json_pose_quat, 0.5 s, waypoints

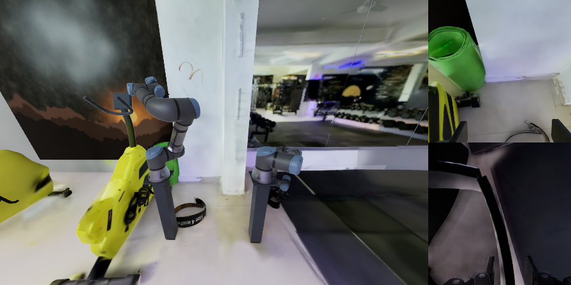R 409 -798 55, 3 5 -100, -27 -96 -5, 36. L 373 431 1078, 50 -1 -87, -4 -100 -1, 88. Camera -751 -82 1202, 94 5 -34, 5 -100 -2
{"right": {"position": [0.409, -0.798, 0.055], "rotation": [0.026, -0.990, 0.135, -0.009], "gripper": 0.036}, "left": {"position": [0.373, 0.431, 1.078], "rotation": [0.002, 0.966, -0.018, 0.257], "gripper": 0.088}}

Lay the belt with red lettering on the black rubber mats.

{"right": {"position": [0.406, -0.796, 0.047], "rotation": [0.029, -0.990, 0.135, -0.004], "gripper": 0.000}}
